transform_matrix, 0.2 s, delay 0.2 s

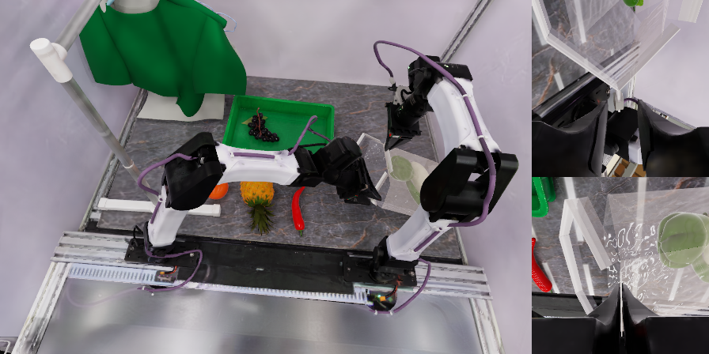R 313 -304 193, 18 8 -98, 2 -100 -8, 1. L 159 -251 165, 14 -82 -56, 4 -56 83, 28. Camera -184 13 837, 49 2 -87, 8 -100 2
right matrix: 0.984 0.018 0.176 0.313 0.004 -0.997 0.079 -0.304 0.177 -0.077 -0.981 0.193; gripper: 0.001
left matrix: 0.990 0.042 0.135 0.159 0.135 -0.556 -0.820 -0.251 0.041 0.830 -0.556 0.165; gripper: 0.028

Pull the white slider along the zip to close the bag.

right matrix: 0.984 0.018 0.175 0.313 0.004 -0.997 0.079 -0.304 0.176 -0.078 -0.981 0.193; gripper: 0.000
left matrix: 0.990 0.039 0.136 0.159 0.135 -0.547 -0.826 -0.253 0.042 0.836 -0.547 0.167
